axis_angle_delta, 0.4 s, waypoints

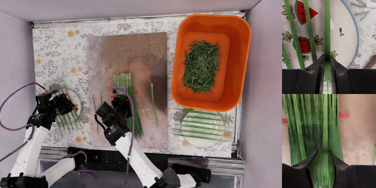R 334 59 71, 40 5 -91, 15 -99 1, 21. L 293 385 28, 24 14 -96, 46 -89 -2, 6. Camera 477 -119 872, -10 14 -99, 9 -98 -15

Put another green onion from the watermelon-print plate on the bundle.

right position: -0.5 -2.1 5.5; rotation: 0.36 -0.26 -0.89 6.3; gripper: 2.2
left position: 0.7 -1.3 6.9; rotation: 0.14 -0.96 -0.23 3.4; gripper: 0.5
